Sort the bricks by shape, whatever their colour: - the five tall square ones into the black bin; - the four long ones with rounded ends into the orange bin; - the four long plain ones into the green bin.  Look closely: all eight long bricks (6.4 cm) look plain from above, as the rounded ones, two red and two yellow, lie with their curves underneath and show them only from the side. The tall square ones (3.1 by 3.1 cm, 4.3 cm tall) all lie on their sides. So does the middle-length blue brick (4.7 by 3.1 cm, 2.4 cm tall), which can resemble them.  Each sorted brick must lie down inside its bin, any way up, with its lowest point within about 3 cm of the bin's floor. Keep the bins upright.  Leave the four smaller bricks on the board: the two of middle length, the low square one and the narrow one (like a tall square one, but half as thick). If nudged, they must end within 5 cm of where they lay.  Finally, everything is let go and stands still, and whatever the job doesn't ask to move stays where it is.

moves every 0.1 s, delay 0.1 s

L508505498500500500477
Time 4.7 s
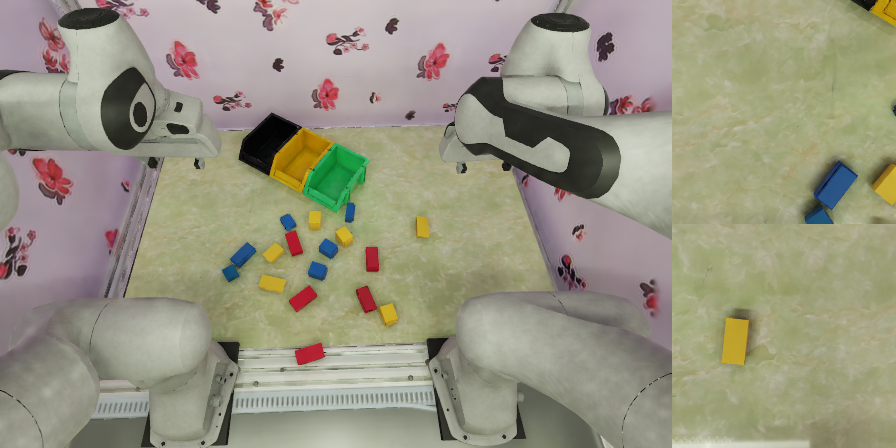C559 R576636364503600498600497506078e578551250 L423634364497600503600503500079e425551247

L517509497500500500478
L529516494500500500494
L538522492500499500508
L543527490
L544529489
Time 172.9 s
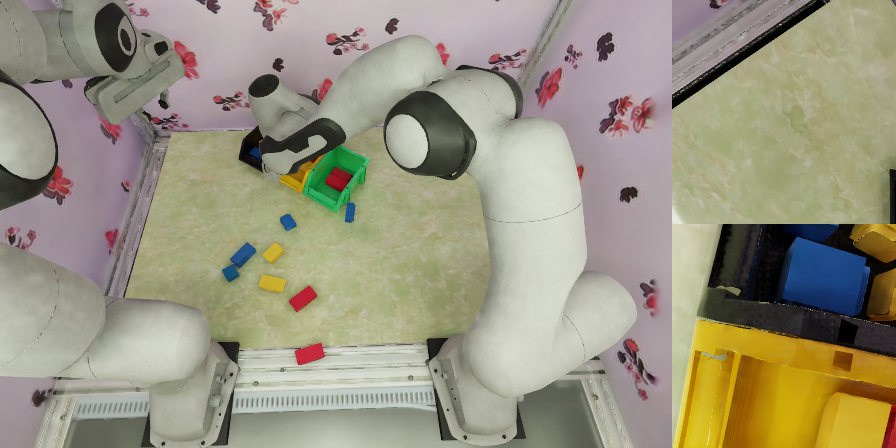C559 R468692416507599513530485594057e543583343 L402637404499600499554501584037e421545293

R493487447494470497500
R493487448494470497500
R494487449494470498500
R494487450495470498500
R494488451495470498500
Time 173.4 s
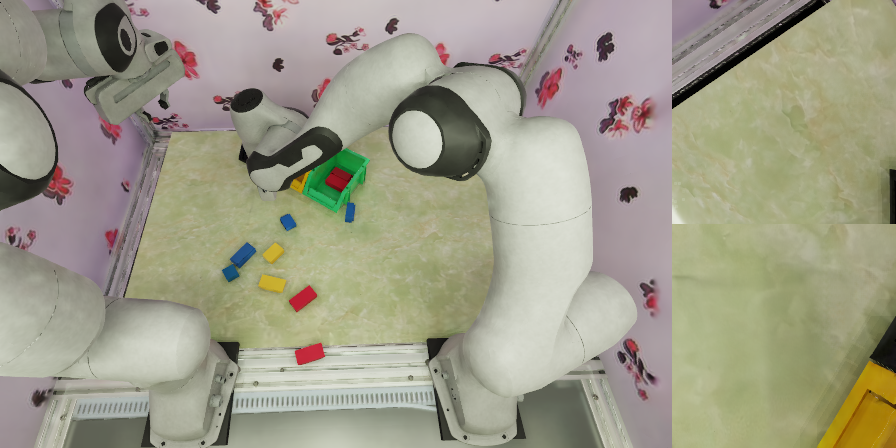C559 R460691399504599509495491599057e543579339 L402637404499600499554501584037e421545293

R494488452495470498500
R494488452495470499500
R493488451496470499500
R494488451496470499500
R493488451497470499500
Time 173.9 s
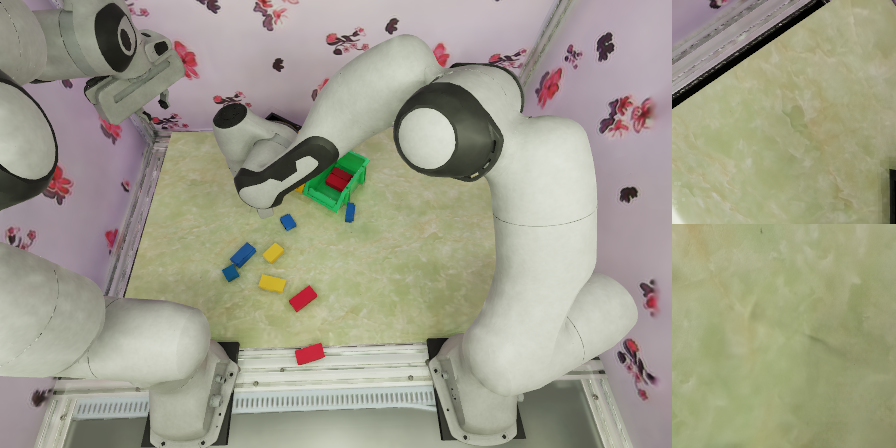C559 R452689383502600505460496592057e542577337 L402637404499600499554501584037e421545293

R494489452497471499500
R500490464498478499500
R502493468498481499500
R503495472499483499500
R503496473499484499500
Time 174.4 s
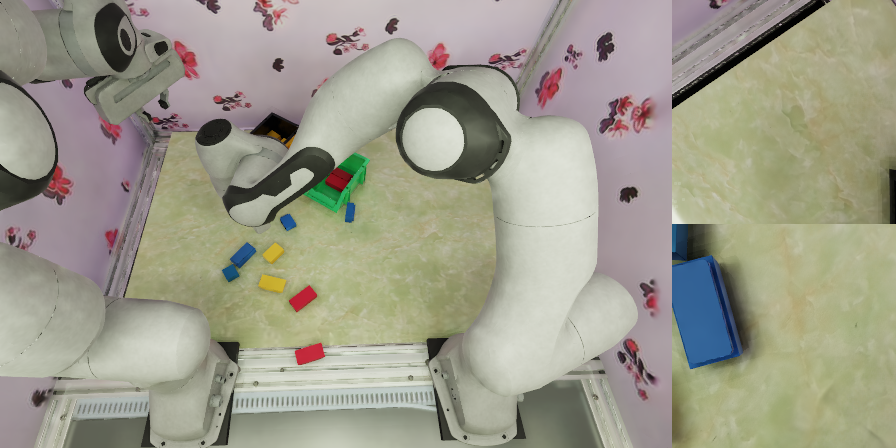C559 R445688370500600502436498577057e541576336 L402637404499600499554501584037e421545293

R503499476499485499500
R503502479499487499500
R504504483499489499500
R504506486499491499500
R503508488499492500500
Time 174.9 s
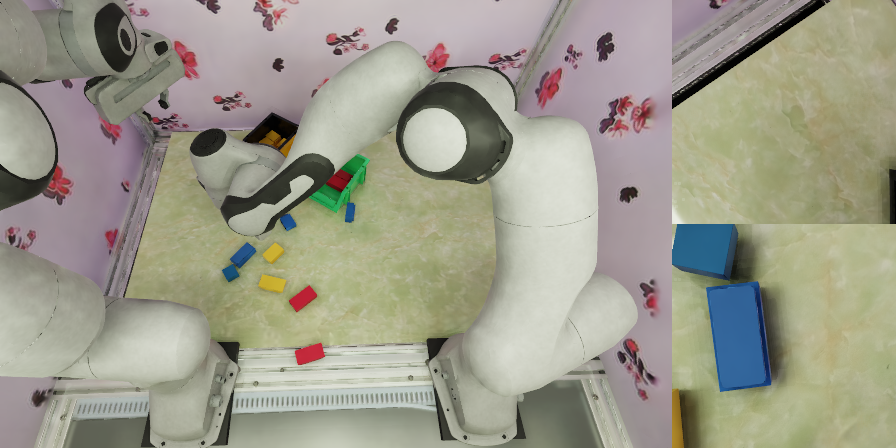C559 R444689364500600501426499568057e541576335 L402637404499600499554501584037e421545293

R503509490499492500500
R502511491498492500500
R502512491498492500500
R502509492498493500500
R502506493499494500500
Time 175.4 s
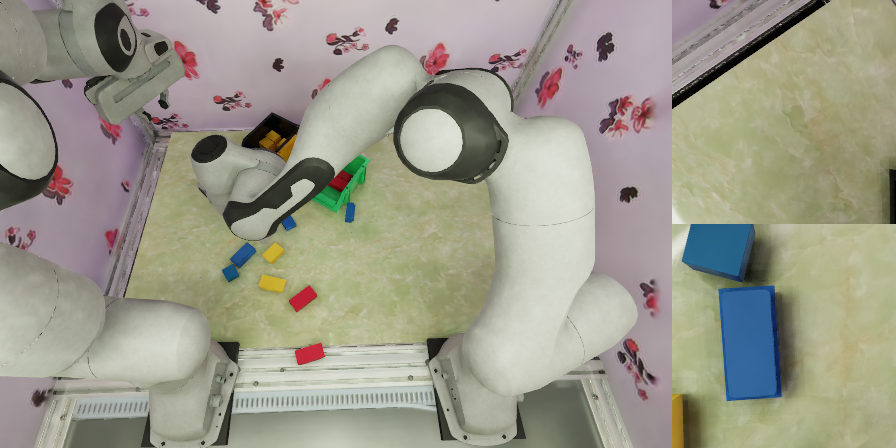C559 R444692363500600501423500564057e540577336 L402637404499600499554501584037e421545293

R502503494499495500500
R502501495499496500500
R502501495499496500500
R502501495499496500500
R502501495
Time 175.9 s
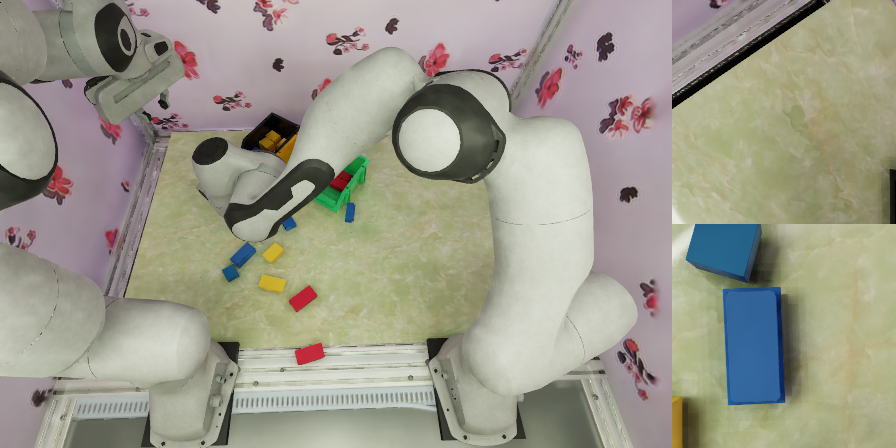C559 R444693362500600500421500561057e540577336 L402637404499600499554501584037e421545293

R502501495
R501500496
R501499497
R501498499
R500498499
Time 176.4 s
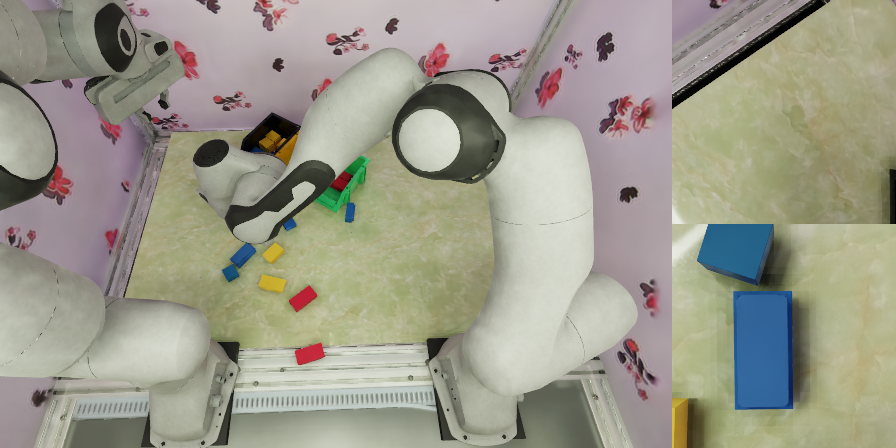C559 R445693361500600500420500560057e540577336 L402637404499600499554501584037e421545293

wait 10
R501499501
R501499501
R501499501
hold
hold
hold
R498502493
R495506487
R492512481
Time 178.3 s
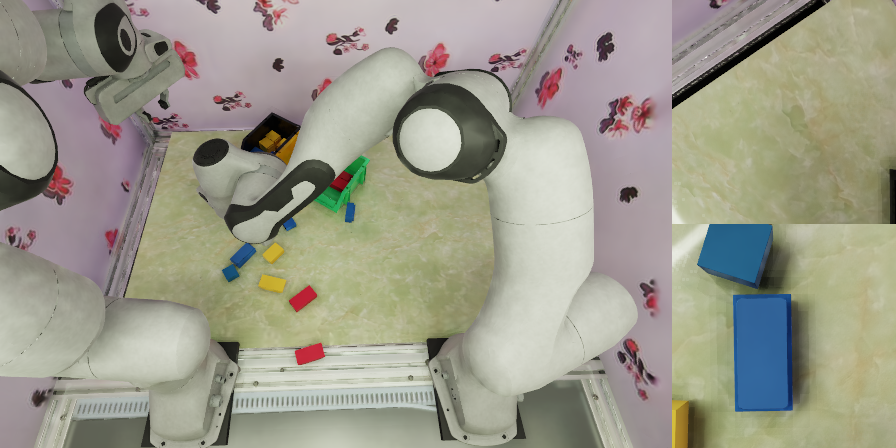C559 R444693360500600499420500560057e540577336 L402637404499600499554501584037e421545293

R489518477
R488523477
R488528480
R490533488
R492536494
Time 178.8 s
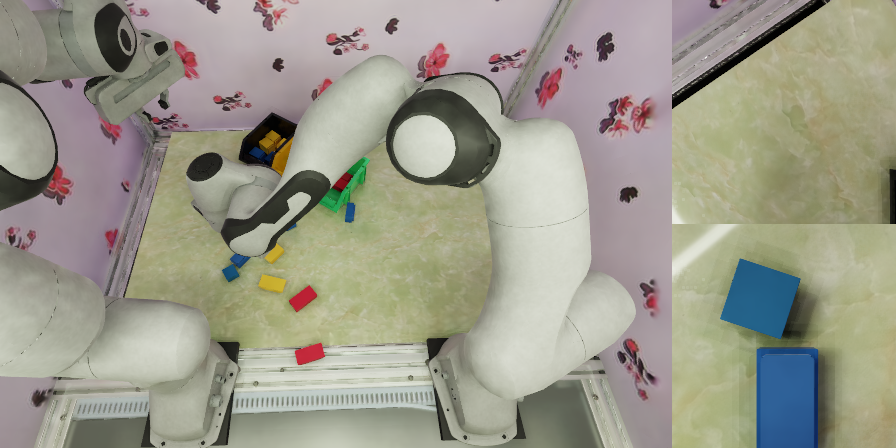C559 R442696353501600498419502559057e538578335 L402637404499600499554501584037e421545293

R493531499502502501500
R493524502503501501500
R492517503504501501500
R492513503504501500500
R492512503504501500500
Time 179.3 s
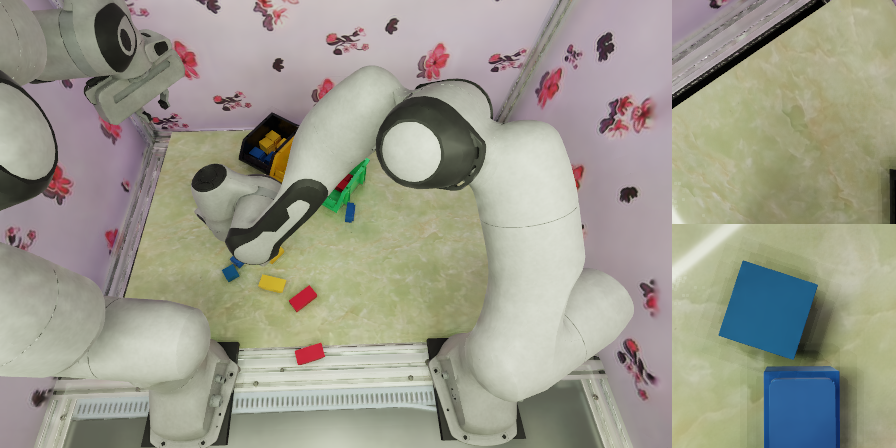C559 R442702351500600497420502560057e535581336 L402637404499600499554501584037e421545293

R492512503504501500500
R492519503
R494524502
R496524502
R497521502
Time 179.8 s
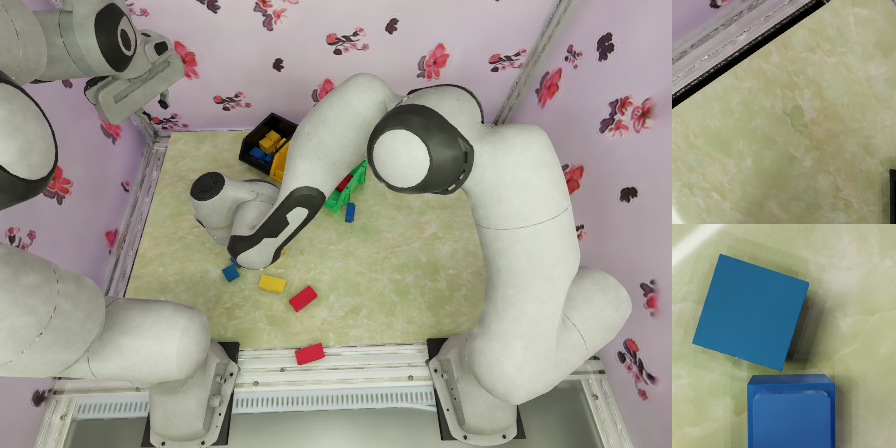C559 R441706351500600500420500560057e533583336 L402637404499600499554501584037e421545293

R497513503
R497506503
R497501503500500500460
R498499503500500500460
R499499502500500500473
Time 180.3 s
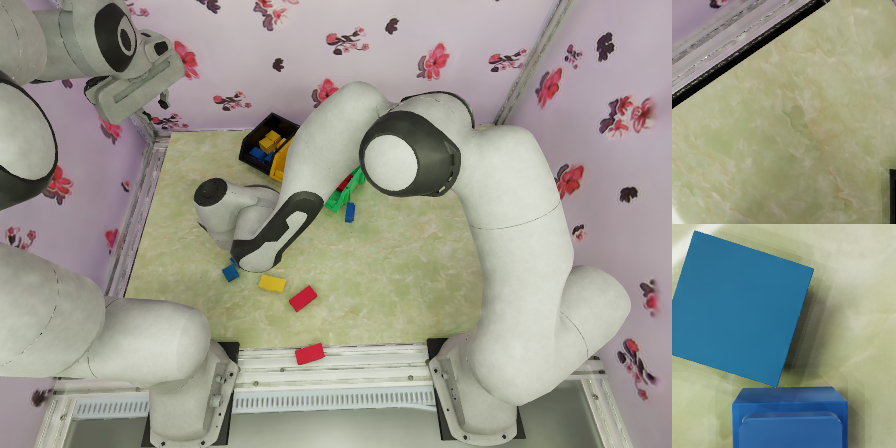C559 R441710352500600500420500560031e531587337 L402637404499600499554501584037e421545293

R499500501500500500482
R500501500500500500482
R500501500500500500482
R503496499
R506491497
R508484496
R511477495
R511466495
R512457496
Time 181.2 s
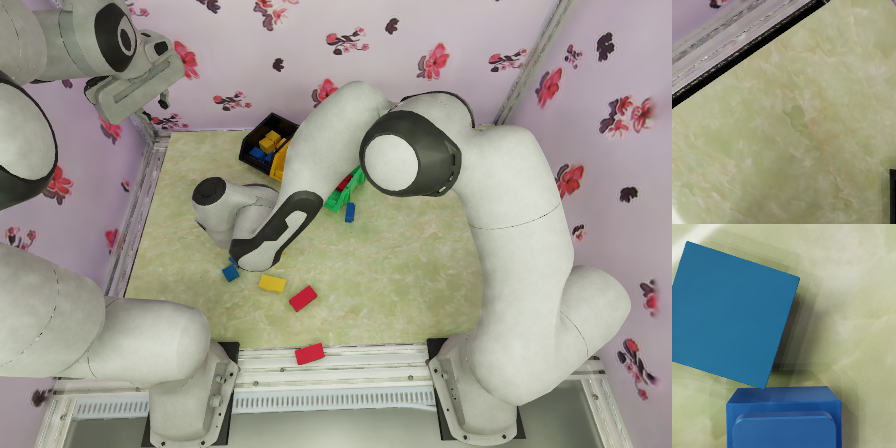C559 R440709352499600500420499560031e532586337 L402637404499600499554501584037e421545293

R510452500
R508451502
R510463500
R511476497498499498490
R513487495497499498490
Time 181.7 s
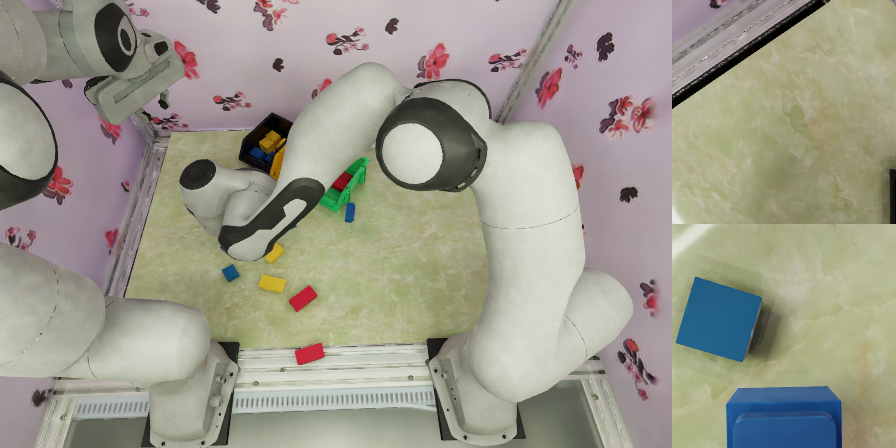C559 R438696354498600503421497561031e535580335 L402637404499600499554501584037e421545293

R513492493496499498490
R513493493496499498490
R513493494496499498490
R511492495
R509492497
